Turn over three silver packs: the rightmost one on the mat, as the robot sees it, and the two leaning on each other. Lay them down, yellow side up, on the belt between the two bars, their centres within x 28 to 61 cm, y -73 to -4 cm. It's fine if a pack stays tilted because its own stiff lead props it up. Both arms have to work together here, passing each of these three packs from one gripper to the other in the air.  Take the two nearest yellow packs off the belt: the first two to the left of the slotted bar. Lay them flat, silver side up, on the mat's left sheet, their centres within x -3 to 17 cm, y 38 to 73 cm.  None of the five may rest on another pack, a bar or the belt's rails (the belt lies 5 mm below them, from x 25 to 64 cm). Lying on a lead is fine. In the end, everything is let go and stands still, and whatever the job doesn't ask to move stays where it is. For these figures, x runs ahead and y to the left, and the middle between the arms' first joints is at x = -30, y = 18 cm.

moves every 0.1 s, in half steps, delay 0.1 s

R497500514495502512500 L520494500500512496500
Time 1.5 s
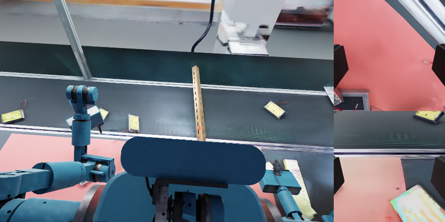C550 R622719353508536593600499491072e613702209 L414719387500600501580499560072e425692332

R491502531492506527500 L534488499501522492500
R487498563484514549500 L572476498506544481500
R483500590474520570500e554552664 L608466497510564473500
R481488606472526575500e530546698 L622462498514570473500
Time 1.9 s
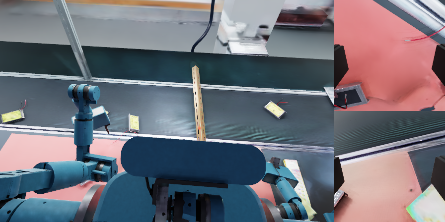C550 R622721362504549587594528480072e617708224 L427716386511599501592489536072e428691332

R483488608468532573500 L624462498518572472500e506496505
R477492582466538571500 L624462498522570472500e496500502
R472486569466542569500 L620460498526570472500
R467490541461546565500 L626460496532570471500
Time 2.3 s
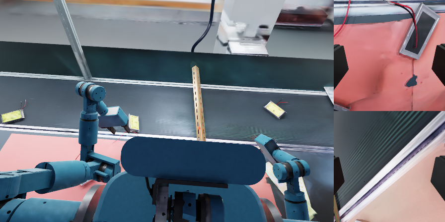C550 R618721380493570571556562445072e616713265 L455707385535594502592467479072e431690333

R463494513457548562500 L624462496536566471500e488506499
R457490490456550556500 L624462494538564473500e472508502
R455492466454554552500 L622464494542562474500
R449494446452556546500e457474558 L622464496546560474500
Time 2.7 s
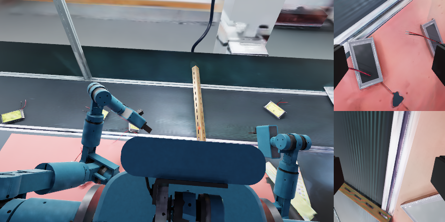C550 R613721381483583552505554416072e605708290 L480699385554584503564462433072e430691333

R448496434449558542500e461476543 L624462494550558474500e478502506
R451510438452552532500 L624462496554552471500e473502508
R446524448454548528500 L620466496556550473500
R460532479475524514500 L616468494556546475500
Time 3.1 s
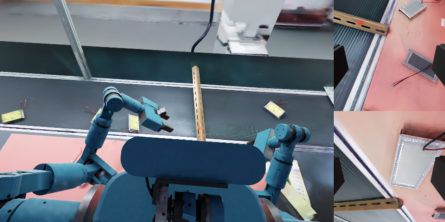C550 R602723366472592526448508415072e594704299 L512689384575566505514491401072e428691334

R474538506e516516471 L616466494558542475500e497494510
R488524503e534518473 L582474497541526483500e481490518
R500506494 L544490498525514492500
L520494498514508497500
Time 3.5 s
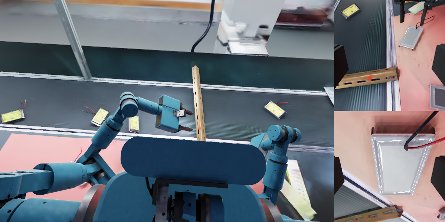C550 R597729365470593521442500419072e594705297 L534683383586551504490526404072e429690335

R496500500 Le490498505
R496500500 Le488498505
R496498500 L496500502
hold
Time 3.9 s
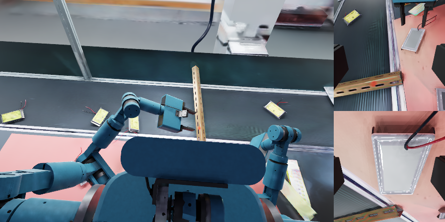C550 R597729365470593521442500418072e594705296 L536682382586550504488529405072e428689336

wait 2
R490500501
R480502500500502502500
R466514505
R457528510e510512471
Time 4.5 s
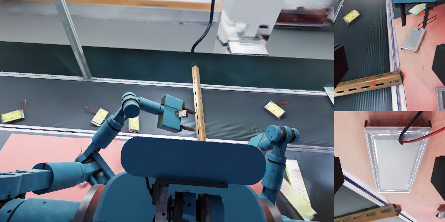C550 R595729365470593521442499418072e593705296 L535683383586550504488529405072e428689336

R465534509e526516470
R481540508
R489526507
R492514503e525506488
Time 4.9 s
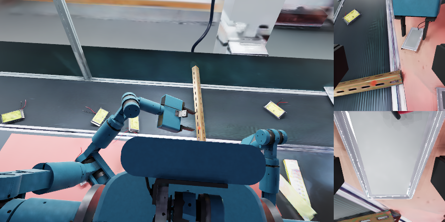C550 R588736368469593522442500419072e594707291 L535683383586550504488529405072e428689336

R496506502502500500475e535506489
R502504500502500498475
R502502498500500500486
R500500498500500500490
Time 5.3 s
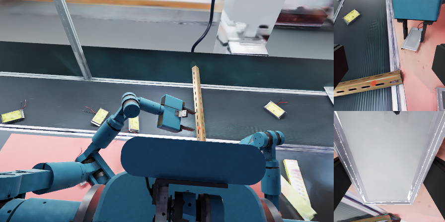C550 R587738368469593522442500419058e598708290 L535683383586550504488529405072e428689336

R500500500500500500490
R500500500498500500490
hold
R500484500
R500468500
R489436509504492506490
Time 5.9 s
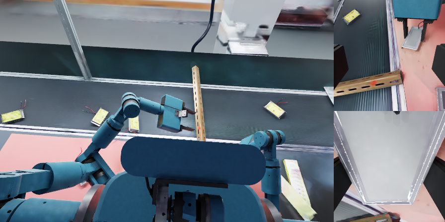C550 R587736368470593521442500419058e599707291 L535683383586550504488529405072e428689336

R475408516509486509490e522478550
R450412530518474519490e528480546
R431424542526460528490
R425428544531460530490
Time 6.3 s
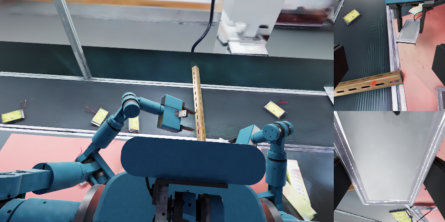C550 R578719372455586525456503410058e601704299 L535683383586550504488529405072e428689336

R424430546533462529490
R425432542532464527490e518488521
R429436540534468527490e521490516
R454458528526478518490
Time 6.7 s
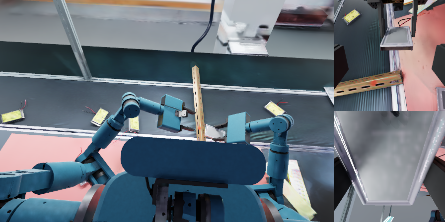C550 R561703382430566528482521404058e602701305 L535683383586550504488529405072e428689336

R469472517515488511490
R487486507506494505490
Re514500501
Re516500499
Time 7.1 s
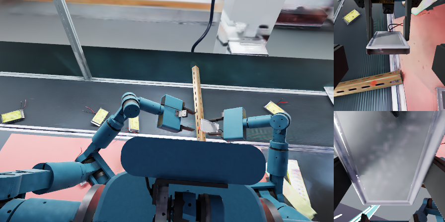C550 R555698385423557528488530405058e603700306 L535683383586550504488529405072e428689336

hold
hold
hold
L508506501
L516514503
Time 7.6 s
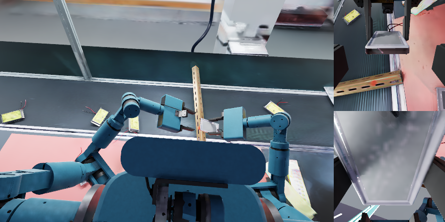C550 R555697385423557528488530405058e604700306 L536683383586550504488529405072e428689336

L531526507e495494508
L545536508502500502500e499490512
L543538506
L541532505
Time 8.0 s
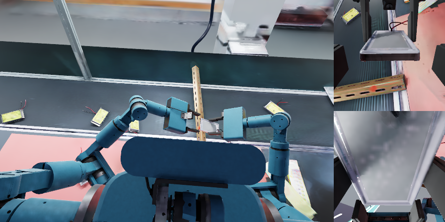C550 R555697385423557528488530405058e604700306 L542688384586550505488530405072e428688337

L528522502e499490512
L518512501e486488519
L506506501502500500475
L502502500500500500475
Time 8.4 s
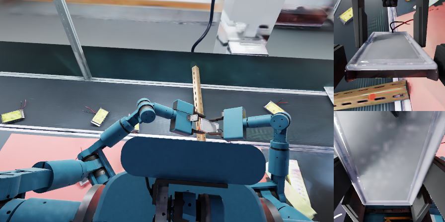C550 R555697385423557528488530405058e604700306 L549693385586550505488531406067e429686339

L500502500500500500486e489492511
L500500500500500500490e489492511
L500500500500500502490
L500500500500500500490
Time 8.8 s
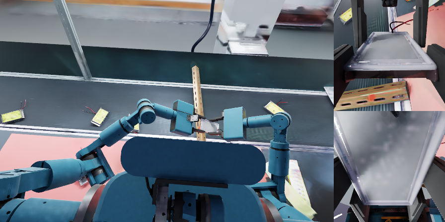C550 R555698385423557528488529405058e605700306 L549693385586550505488530405058e428686340

hold
hold
hold
hold
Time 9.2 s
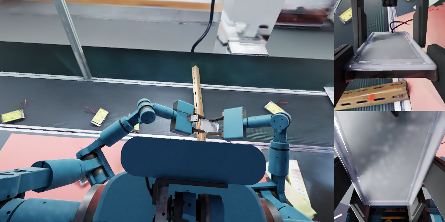C550 R555698385423557528488529405058e605700306 L549693385586550505488530405058e428686340

R500500500500500500515
R500500500500500500515
R516490495500500500508
R531478489e540496503 Le485490513
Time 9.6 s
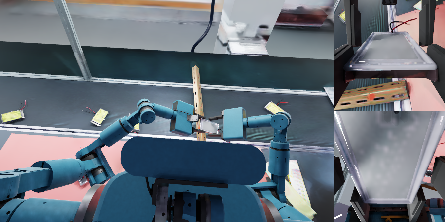C550 R556697385423557527488529405072e605699307 L549694385586551505488530405058e428686340

R529464488498508478500e540480525 L500498500488494499490e487490511
R525456486496516456500 L498502502476486500490
R505452490498516446500 L502500500452470498490
R491458493495518440500 L502498498431458496490
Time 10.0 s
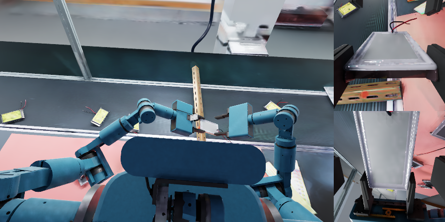C550 R562690382439573531486529405072e609694314 L548694385586552505497515401058e428685341

R488460495495516440500 L502498498423456492490e515510487
R485458493497514444500e458412576 L502498498421454492490e511506491
R490470497499512462500e476434552 L502498500421454494490
R496480500500506476500 L504498500421454494490
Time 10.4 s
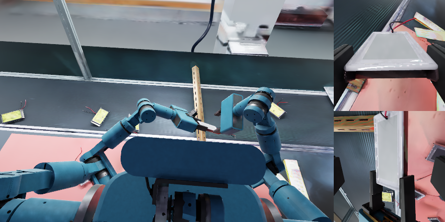C550 R560683380476591533486530406072e602679329 L548694385586551505527464411058e432688337

R498490500499502488500 L502498500421452494490e517506487
R496496500 L504496500419452493490e509502493
Re521492506 L502498500421454494490
Re525490508 L502498500421454494490
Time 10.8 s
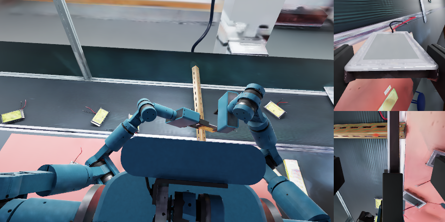C550 R559680380486594532487531406072e600673333 L548694385586551505551418473058e438690332

L504496500421452492490
L504494500421452492490e513500491
L504496498421454494490e504498500
L500500502421454496490
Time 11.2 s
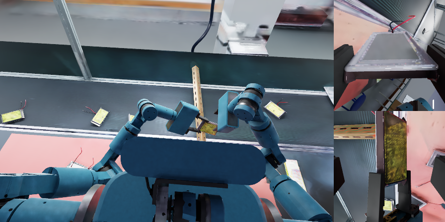C550 R559680381487594533487531406072e602672334 L548694385586551505544422545058e445691327

Re519492506 L504494500423454494490
Re521492506 L504494500427456494490e496500502
L502498502450470496490e483502509
L502500500472482496490
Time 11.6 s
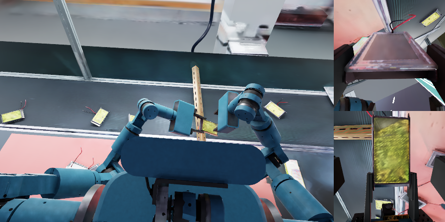C550 R559681380487594532487531406072e604671334 L548694385586552505518461590058e449691325

L502498500486492497490
L502496500e489498511
L502496502e487498511
hold
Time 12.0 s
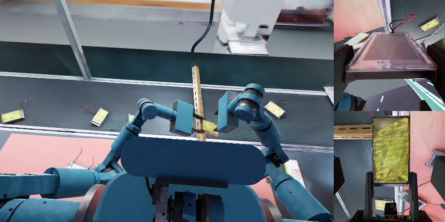C550 R559681380487594532487531406072e604671334 L548694385586551504513470595058e448691325

hold
hold
hold
hold
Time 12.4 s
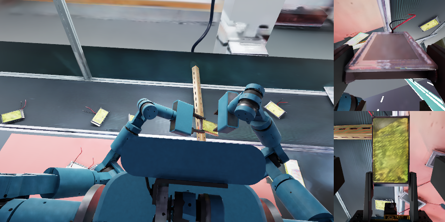C550 R559681380487594532487531406072e605671334 L549694385586551505513470595058e447691326

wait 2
R498510502
R497520506500500502500
R495544510498500504500
R491562515498498504500
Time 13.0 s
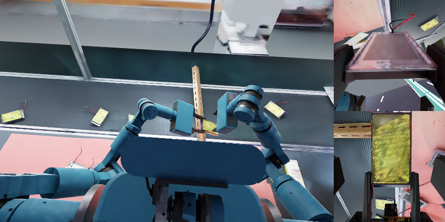C550 R558683381485593533487531406072e605673333 L549693385586551505513470594058e447691326

R491564517
R493558517
R495540510
R499524506
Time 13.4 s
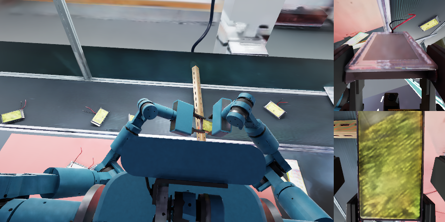C550 R556696385484593532487530406072e608679328 L549693385586551505513470594058e447691326

R498512502500500502475
R500504500500500502475
R500500500500500500486
R500500500500500500490
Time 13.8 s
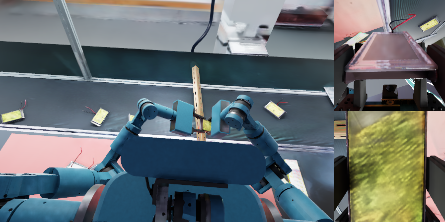C550 R556698386483593532487530405058e609680327 L549693385586551505513470594058e447691326

R502500500500500500490
R500500500500500500490
L500500500500500500515
L498500500500500500515
L482490499500500500507e456502524
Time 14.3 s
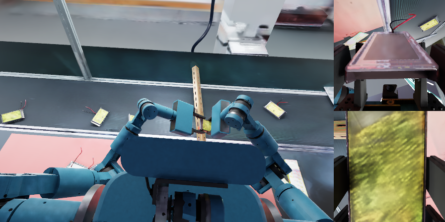C550 R556698386483593532487530406058e609680327 L549693385586551505513470594068e446691327

L468480499e439502533
R509508511501490492490 L425480494512510505500
R520514524505480486490 L393478489523518508500
R542528549506462471490 L380498486539534509500e375496536
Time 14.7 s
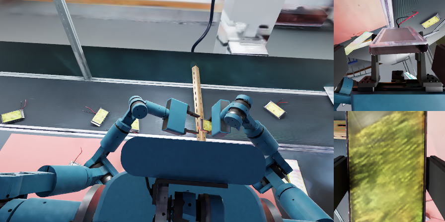C550 R557699387485593532494532405058e610679328 L538689383585552503518465592072e433691332

R558542569507446459490 L374520480553548512500e360490534
R567546579504440455490 L364530483553550512500
R573548580502438452490 L368528483553552510500
R573546584500438452490e504466522 L368528481553554508500
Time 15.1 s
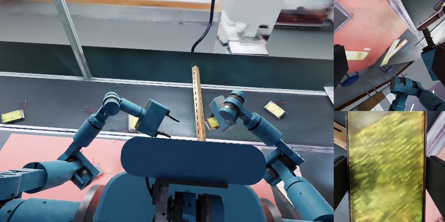C550 R569708402500595532544529415058e618671333 L510692378581558493550437559072e406689338

R571546582494438454490e488472519 L370526479549556506500
R558562567493448460490 L370526481547556504500e411482489
R549574558493456466490 L368528483548556502500e418486481
R529578532494476480490 L372526479546558498500
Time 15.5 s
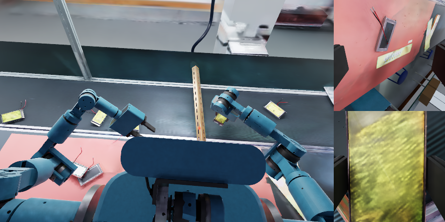C550 R583721419516593533583506444058e617666336 L482698374574565483567426504072e384684337

R509576507500496494490e472536482 L372526479544560496500
R502564498e474540478 L370526479542562495500
R498548496 L372526479540560495500
R500528498 L372526479540562493500
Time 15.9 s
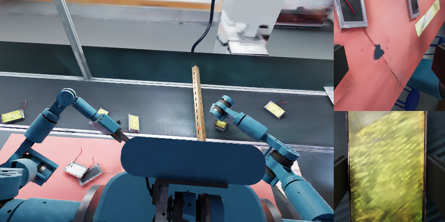C550 R586736421519592533586500449058e613670334 L455703368566570472551432448072e367680333

R498512498 L370526477537564491500e454486472
R500506500 L370524477535564487500e460490473
L376524478533562485500
L374524478531564485500
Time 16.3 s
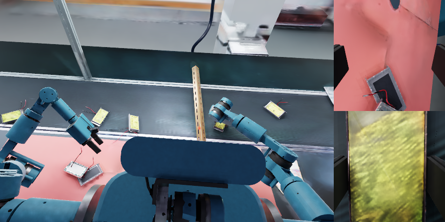C550 R586738421519592533586500449058e612671333 L426709363556574463509450414072e356676327

Re490508495 L372524479529566484500
Re488510495 L391534469533558483500
R496502498 L414544459537550485500e467514437
L463542461528528494500e481530435
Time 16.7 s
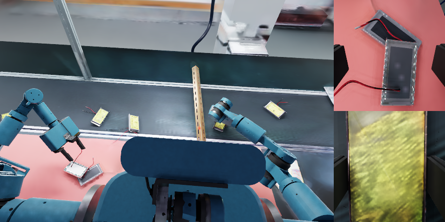C550 R585738422519592533586500450058e611672333 L404714358547577457465472411072e348672321

L506532471520504498500
L509516483510500499500
L499504492
hold
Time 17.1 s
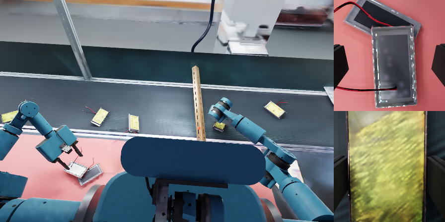C550 R585738422519592533586500449058e611672333 L400721352545582464454487412072e345677310

hold
hold
R500498500500500500515 L498508496502498502500
R500498500500500500515 L497516492504496504500
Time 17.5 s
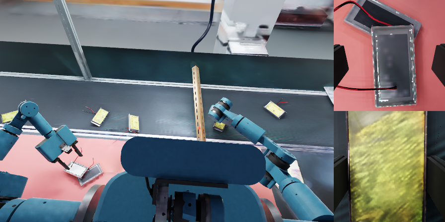C550 R585738422519592533586500449061e611672333 L400722352545582465454487412072e345678310

R498484494500500500508 L499534486504496506500
R495468488 L502550482504496506500
R484432477502504504500 L508548481
R477404468505508508500 L513540485
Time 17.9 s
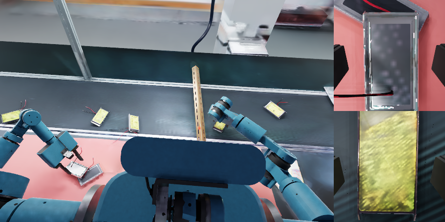C550 R584733419519593533586500449072e611673332 L400729349543585469458489410072e345681304

R472424472514526527500e512530477 L509526491
R470454478522544546500e510562455 L503514494
R474480480515532539500 L502506498500500500475
R487492489508520523500 L502502500500500500475
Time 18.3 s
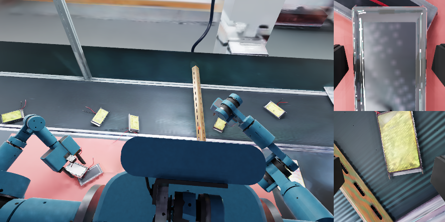C550 R578718414506591540570525433072e614678328 L401734348543585469458489410066e346683302

R496496496505510510500 L500500500500500500487
L500500500500500500490
L500500500500500500490
L500500500500500500490
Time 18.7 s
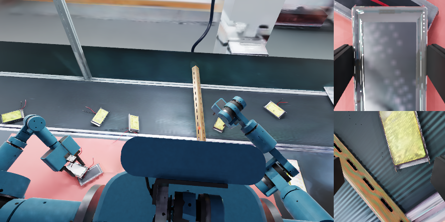C550 R577718413503590543563532429072e615682325 L402734348543585469458489410058e346683303

hold
R496496496503510510500 L500482504496500500490
R492494495506518520500 L501462508490500501490
R481490488507532542500 L524438526482490501490
R472484482511546559500 L548418542476478500490
R470482480508550568500 L581436552482464498490
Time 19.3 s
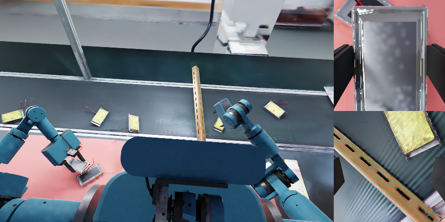C550 R574715411491587548538548421072e615688319 L405724351544581462464478410058e349681310

R468484477502550572500 L611460557488450495490
R468482479496548575500 L619468552487450493490e568542522
R468482479492544577500 L619468552485450491490e576544520
R468482477488540577500 L621466552485450487490
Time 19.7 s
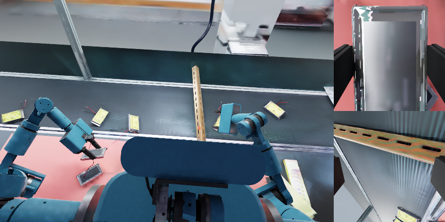C550 R568711407465574558476553419072e609700305 L428715362559575471497466406058e360685319

R468482477484538578500 L617466551483452487490
R466480479479534580500 L619466550479454486490
R466480479475530580500e470522450 L617468551479454486490
R468478479471524581500e486518457 L619468550477456484490e601536508
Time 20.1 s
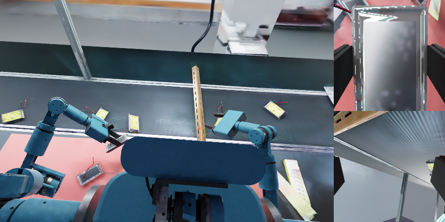C550 R560706403443553562432512428072e597706292 L454708374574566487529452417058e376693322

R472482476468518579500 L619466550474456480490e611534505
R472480480464516579500 L623464552474458478490
R468480479460510580500e485510469 L621466550474460478490
R470478480458504578500e506510475 L618466548472462476490
